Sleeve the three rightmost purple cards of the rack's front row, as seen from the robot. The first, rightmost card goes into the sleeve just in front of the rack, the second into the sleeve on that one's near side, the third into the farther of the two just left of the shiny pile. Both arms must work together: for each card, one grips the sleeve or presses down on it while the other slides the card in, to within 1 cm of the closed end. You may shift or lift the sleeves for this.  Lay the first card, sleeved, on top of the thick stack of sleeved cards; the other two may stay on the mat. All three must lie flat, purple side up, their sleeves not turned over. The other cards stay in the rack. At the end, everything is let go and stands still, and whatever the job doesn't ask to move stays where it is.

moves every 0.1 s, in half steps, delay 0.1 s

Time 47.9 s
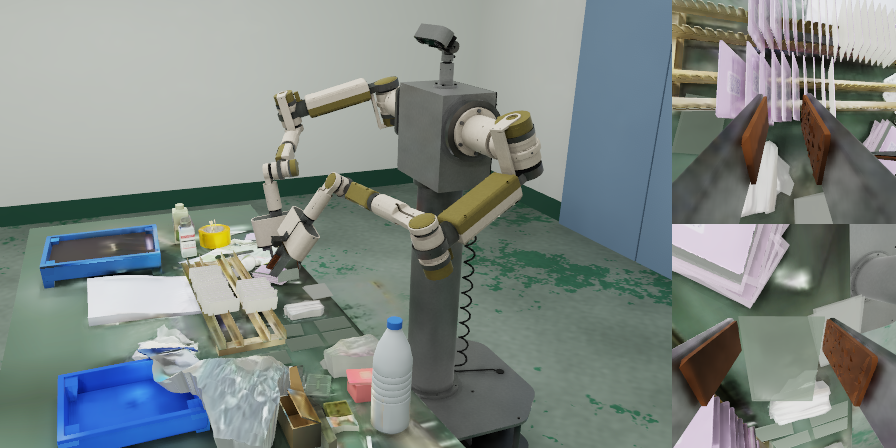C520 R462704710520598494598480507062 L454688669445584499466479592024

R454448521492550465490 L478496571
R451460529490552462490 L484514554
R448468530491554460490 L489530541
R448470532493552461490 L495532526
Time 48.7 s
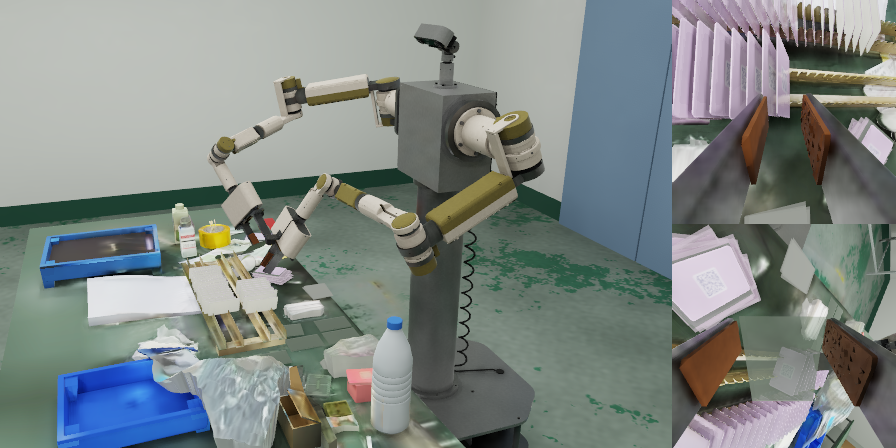C520 R442685721552570450546428447062 L448694685445583499466479592024

R464480521494532476490
R475486516496522482490
R483492511498514489490
R492496505500508496490
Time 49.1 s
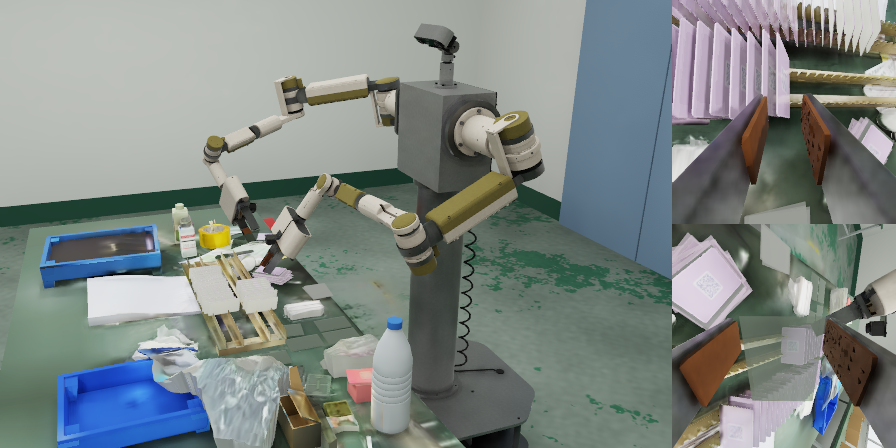C520 R436682724551561439525422443062 L448694685445583499466479592024

hold
hold
hold
hold
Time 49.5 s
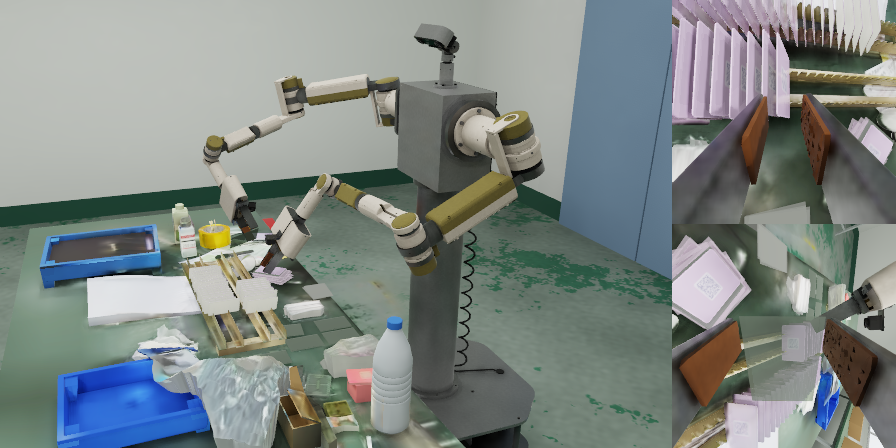C520 R435682724550561438525422443062 L448694685445583499466479592024

L496512505
L493524508
L495524509
L497522508
L498520506
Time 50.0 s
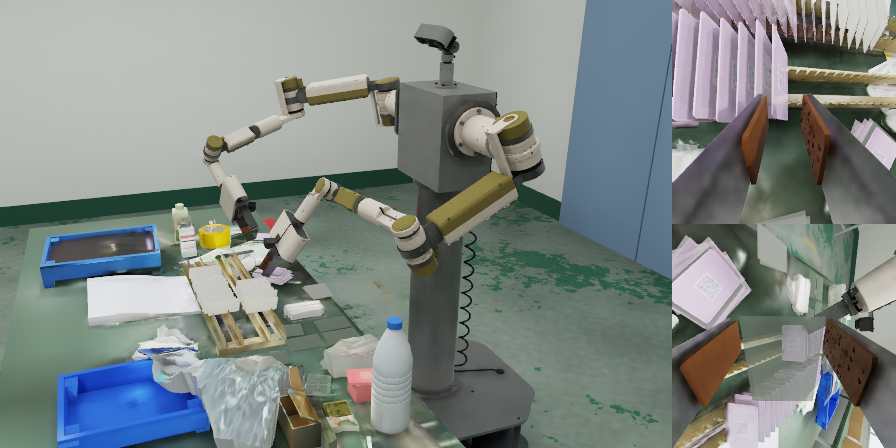C520 R435682724550561438525422443062 L447698686445583499466479592024

L499520504
L498520506
L498520506
L501510503
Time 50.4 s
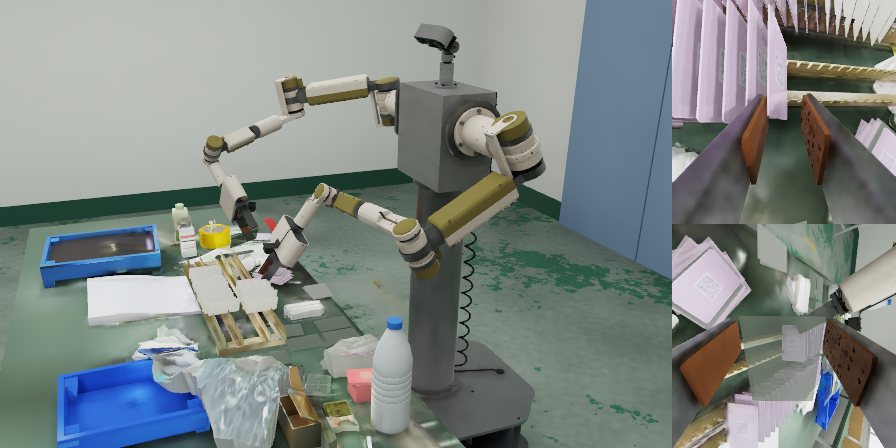C520 R435682724550561438525422443062 L446703688445583499466479592024

hold
hold
hold
L500502500499500502476
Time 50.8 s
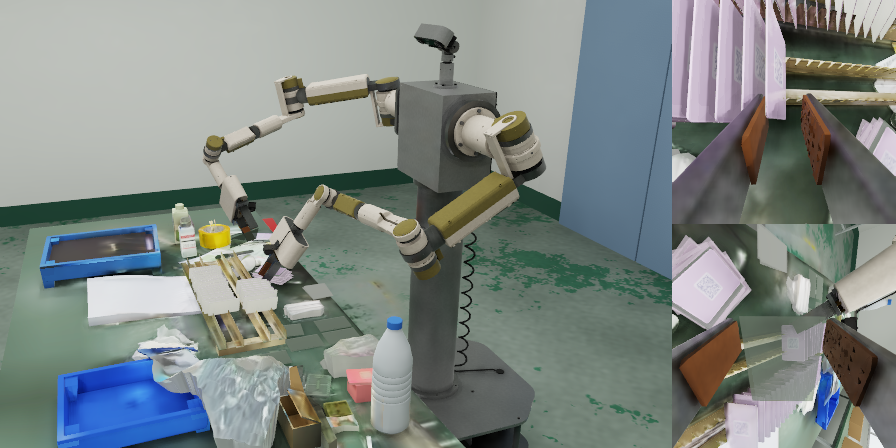C520 R435682724550561438524422443062 L446703688445583499466479592024

L500502500499500502476
hold
hold
hold
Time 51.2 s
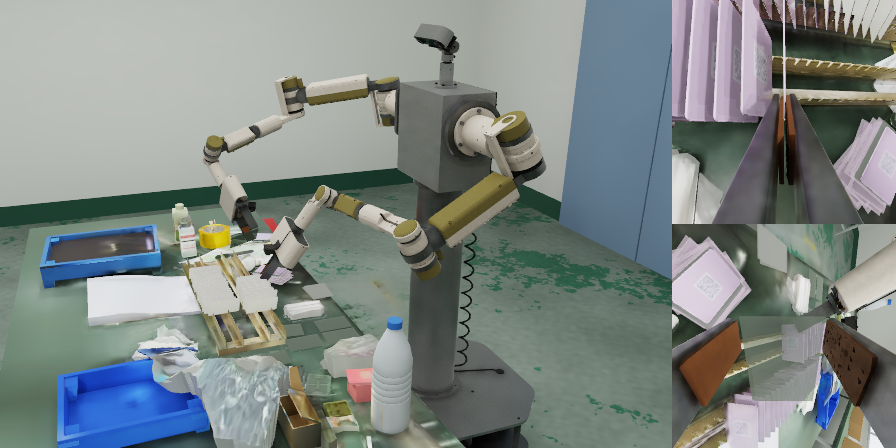C520 R435682724550561438524422443062 L446703688444583499467479592001

hold
L503476492
L505454487
L503450491502500501500
L506456496504498501500
R501502468 L516464514508494501500
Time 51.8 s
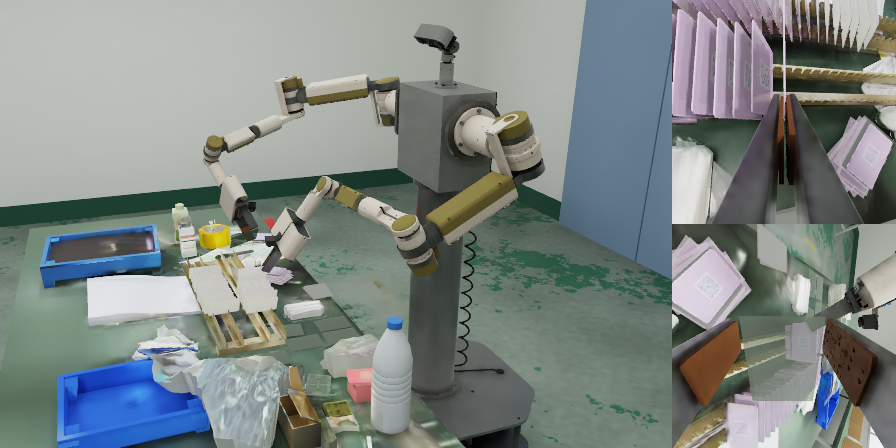C520 R435682724550561438524422443062 L448694687444583500466477591001

R502504437 L527470536515492501500
R504506425 L545460564525490503500
R505506423 L556450585532486505500
R521506437 L560450586532486505500
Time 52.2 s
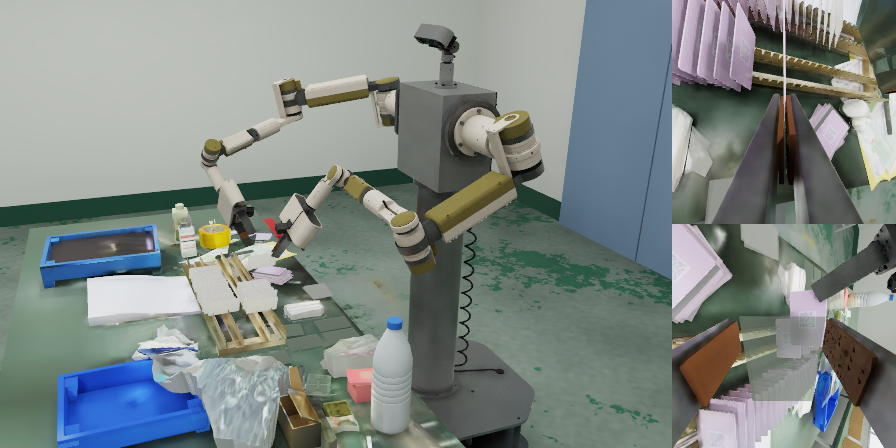C520 R435683710550561438524422443062 L457685699442581509458461582001

R538506454 L564452588533486504500
R539506476 L554458573529488502500
R534506489 L542466558523490502500
R518504496 L516484538516492502500
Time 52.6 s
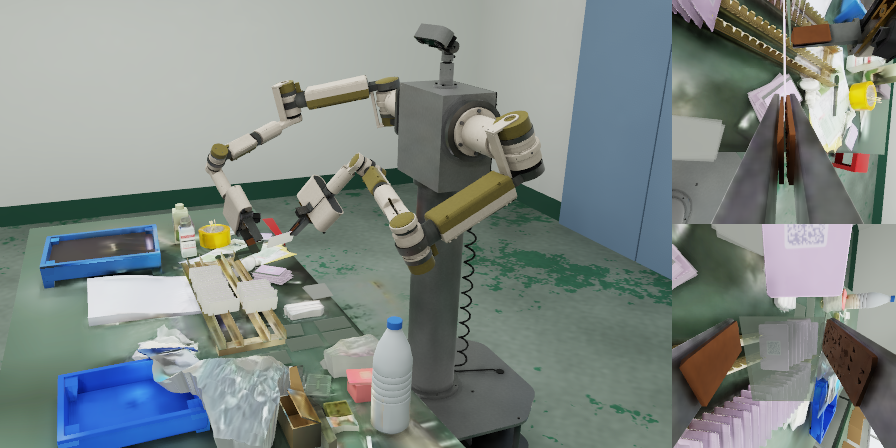C520 R443684703550561438524422443062 L468676715439576520451443566001

R504500501 L495498526512496502500
L480510508
L474518495
L485512494
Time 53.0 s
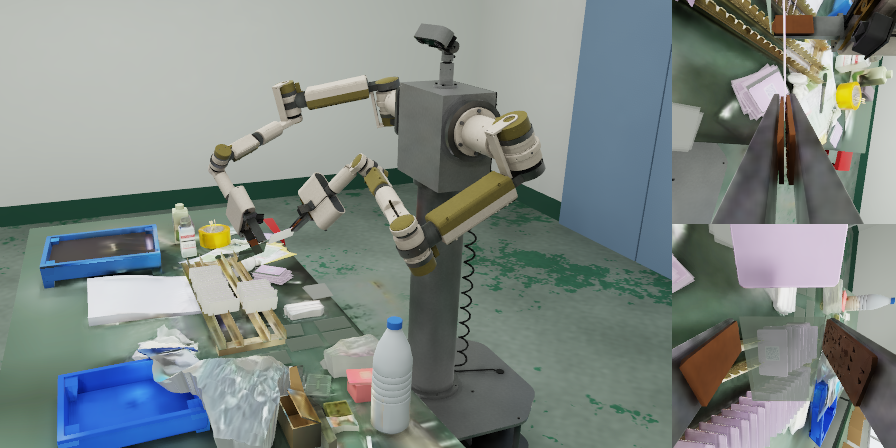C520 R444684703550561438525422443062 L465677718438574523451439563001

L497504497
hold
hold
L495502490497500497500
L491506478498500495500
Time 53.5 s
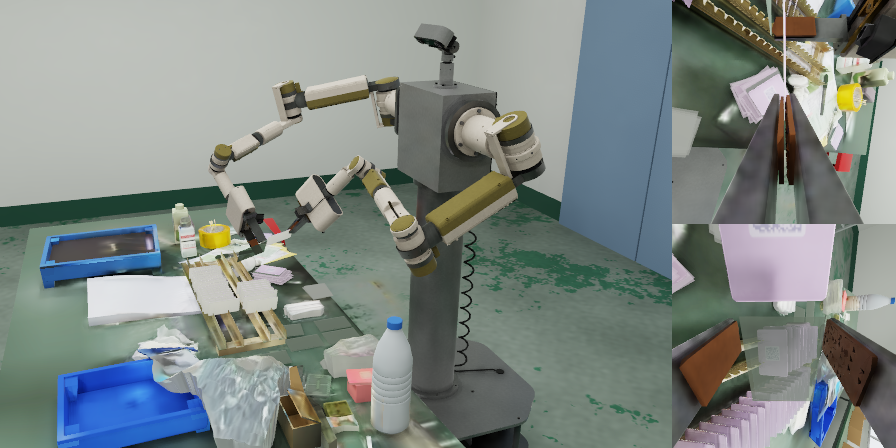C520 R444684703550561438525422443062 L465678717439576523450441563001

L483504477
L478504479
L473506479
L470506478
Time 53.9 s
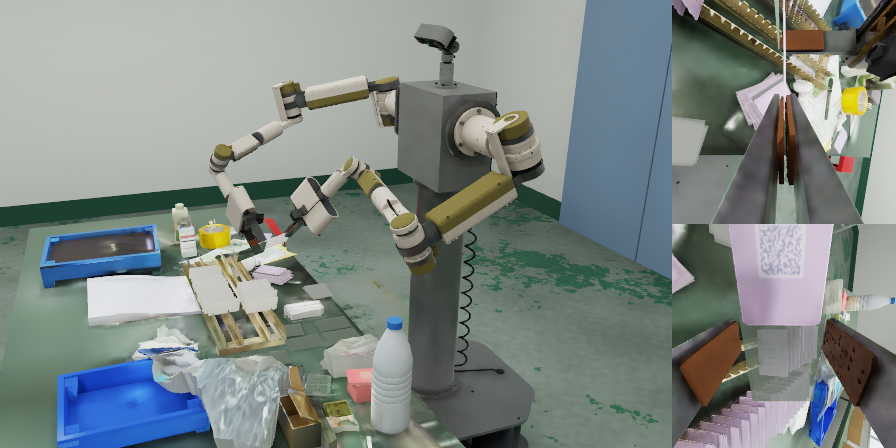C520 R444684703550561438525422443062 L461679713439576523450441563001

L467506475
L467506475
L469506476
L470506478
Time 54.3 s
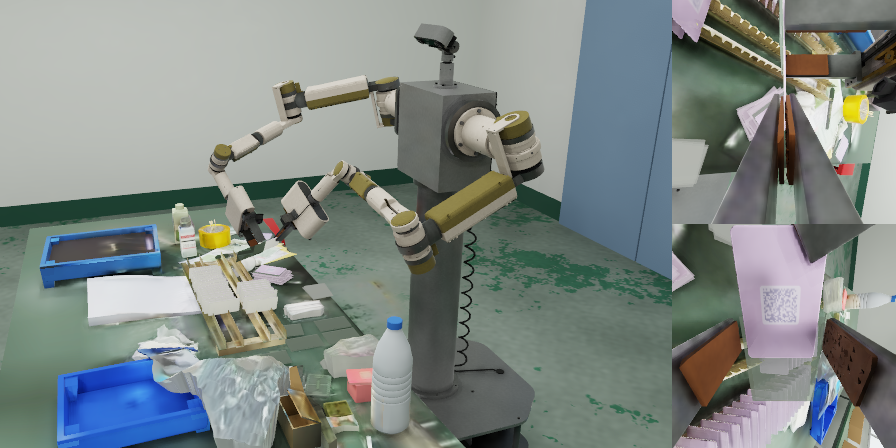C520 R443684703550561438524422443062 L454681708440576523450441563000

L483504487
L497500497
hold
hold
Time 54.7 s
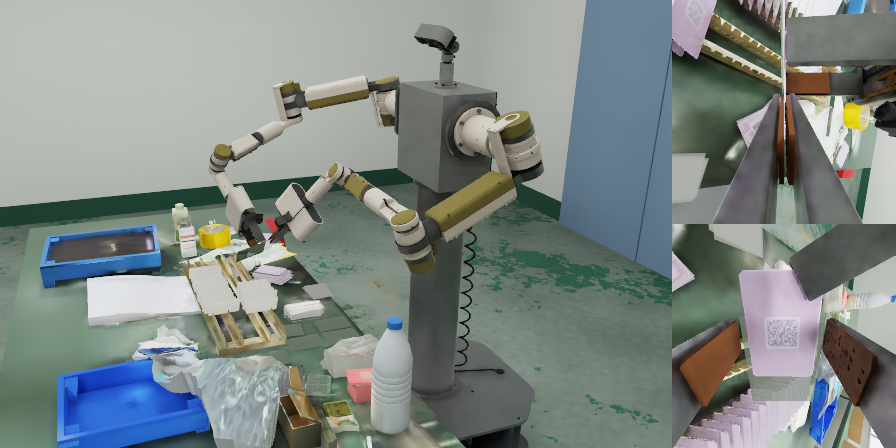C520 R443684703550561438524422443062 L451681706439576523450441563000

L502500501500500500514
L505500504500500500514
L515498512
L523496517
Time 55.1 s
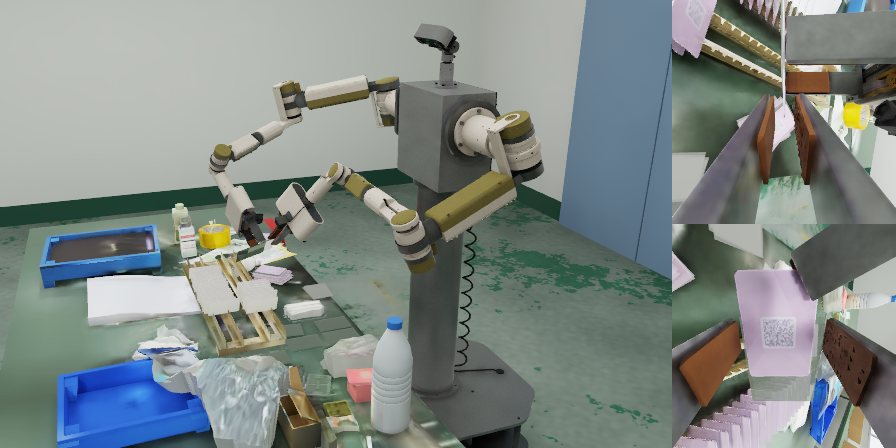C520 R443684703550561438524422443062 L452681706439576522449441563014

L523498519
L521502518
L511502510
L503500503
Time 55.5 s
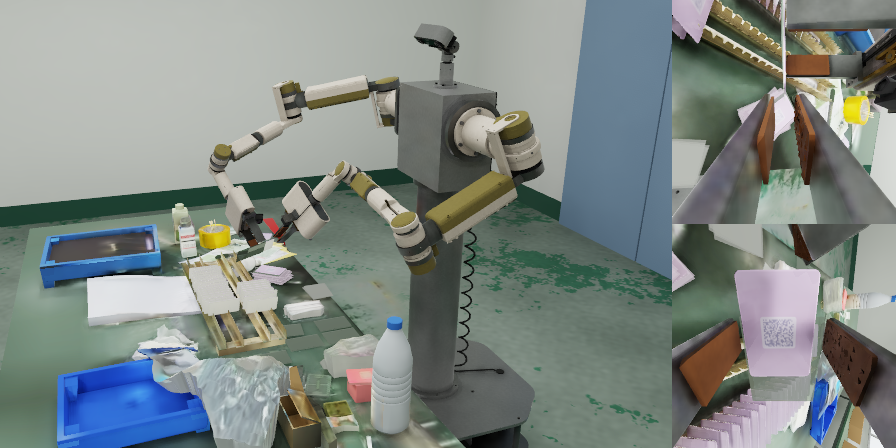C520 R443684703550561438524422443062 L456681709439576522450441563014

hold
hold
L491508501500500500486
L483516500500500500486
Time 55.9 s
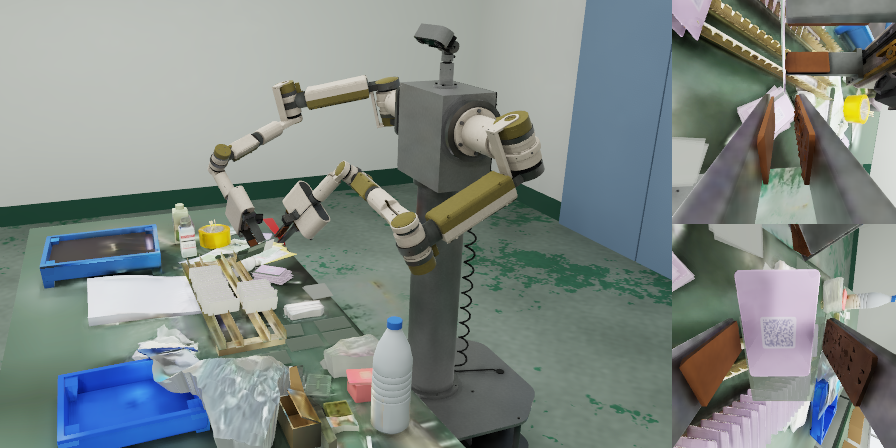C520 R443684703550561438524422443062 L456681710439576522450441563007

L476512489
L472506479
L472506477
L470504478
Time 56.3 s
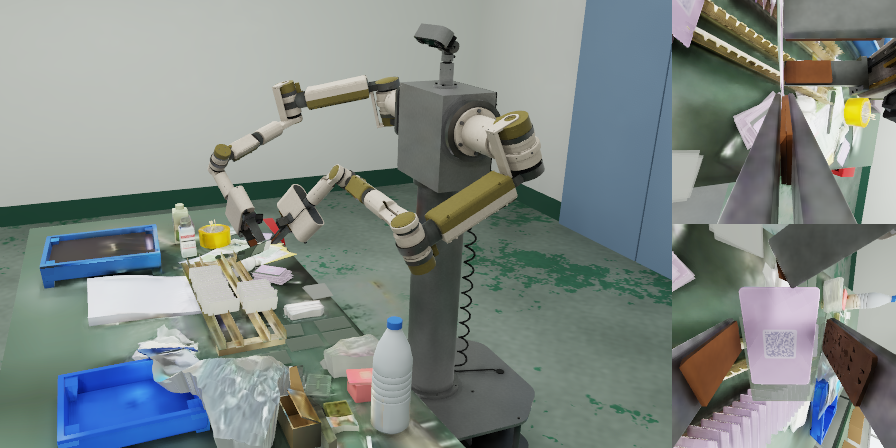C520 R443684703550561438524422443062 L451683708439576523450441563000

L478502483
L485502488
L491502495
L497500497
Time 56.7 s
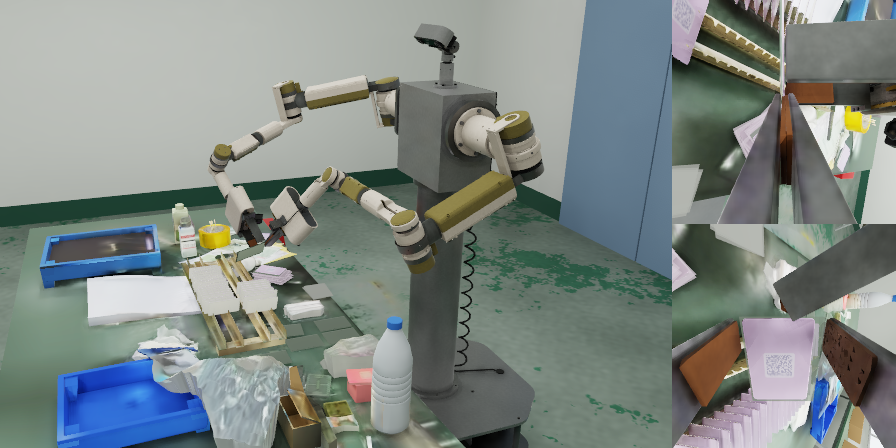C520 R443685703549561438524422442062 L447684706440576524450441563000

L507500505
L513498511
L510498508
hold
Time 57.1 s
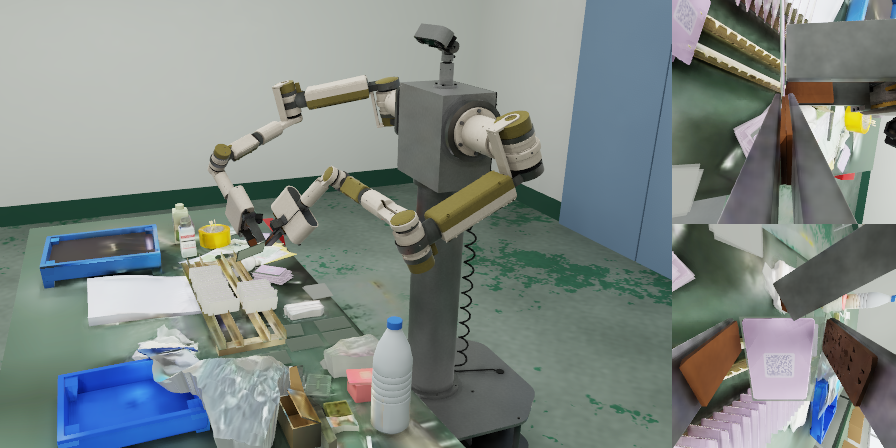C520 R443684703550561438524422443062 L448683706439576522450441563000

hold
hold
L517490489499502497540
L531480480497504497540
L536492456491510490540
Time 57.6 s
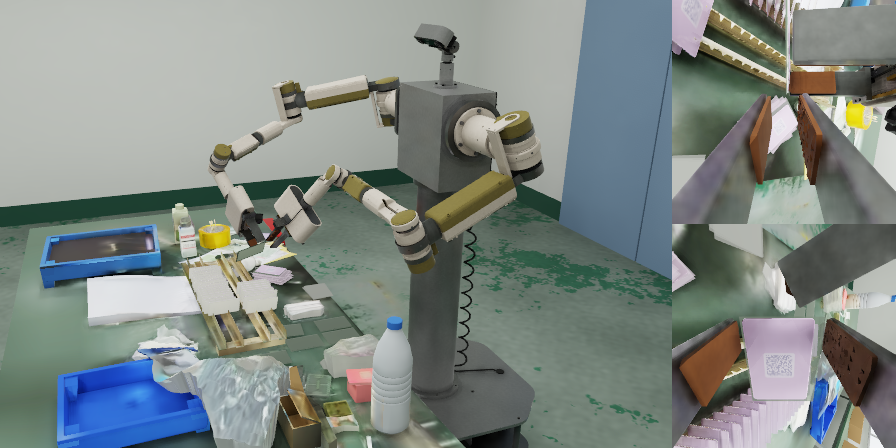C520 R443684703550561438524422443062 L452682705441577523450442565040

L540508434487516482533
R510506502505490510490 L530524413484518479518
R518512503510482519490 L522538399481520476500
R529520509517474530490 L520542399481520476500
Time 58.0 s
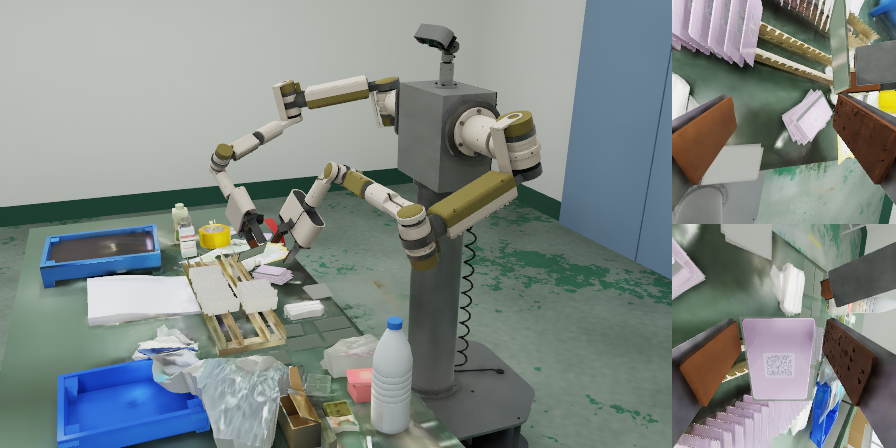C520 R445686704549567444534426442062 L460687688458588520453459579072

R539530515521466540490 L522542401482522474500
R545536517523460543490 L524542402482522474500
R547538517524460545490 L525540403481522476500
R544542514525460548490 L526542407481522476500
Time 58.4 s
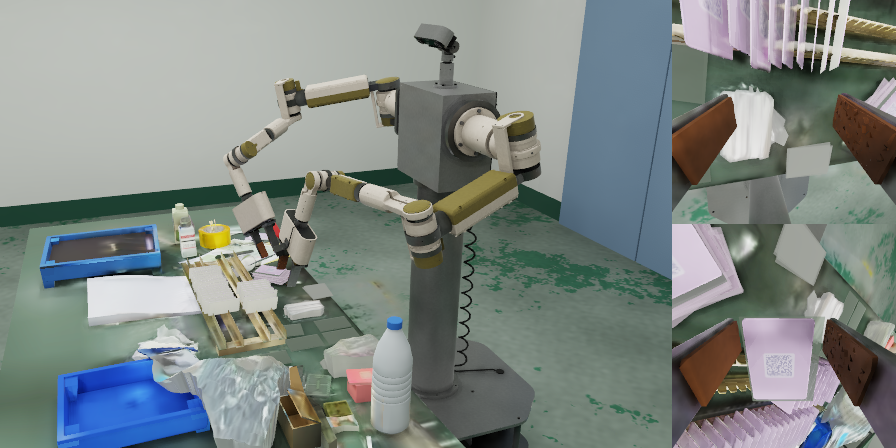C520 R454694708535589470570454445062 L466697666479597512464481591072

R541544511526458546490 L527546410484520475500
R526552499521462540490 L523540427487518478500
R512560492518466537490 L519534443487516482500
R500558489515474529490 L513528460490510488500
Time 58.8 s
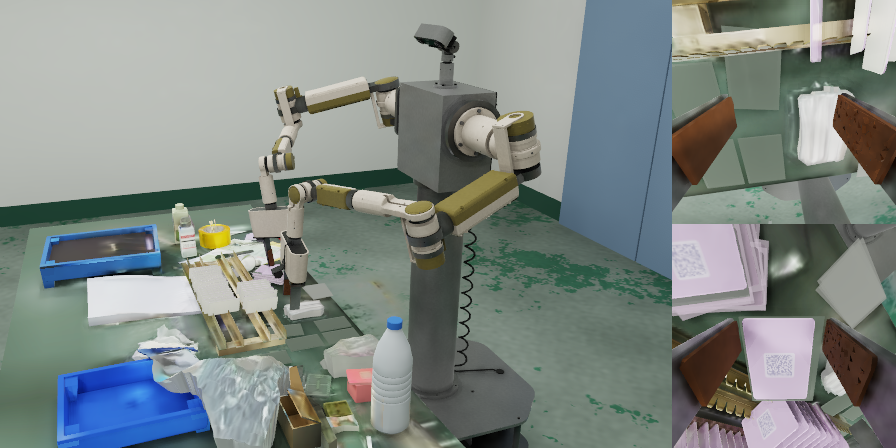C520 R458706710508599494593490464062 L470705648496600501475498597072

R494554487510482519490 L508524473494506493500
R493544491507490511490 L503524486
R500534494 L499524497
R501530496 L499514502
